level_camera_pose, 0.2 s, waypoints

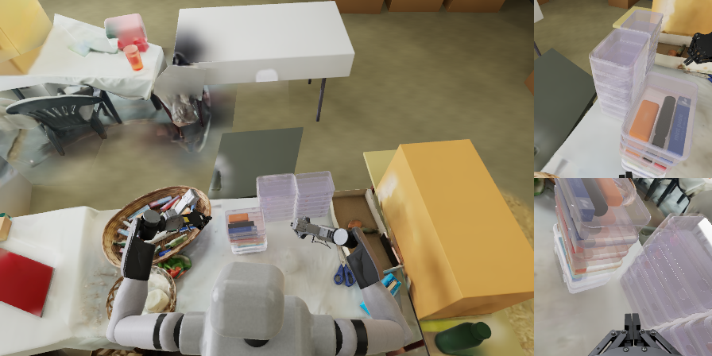R 97 1210 584, -66 57 48, 31 -37 87, 0. L -242 1153 588, 63 65 42, 54 1 -84, 0. Camera 1419, -1 83 56, 100 1 0
R524802396434557548531463587000 L439788397563565542554501416000

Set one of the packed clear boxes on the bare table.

R514793401433563538512459590000 L442786397567569528537501407000
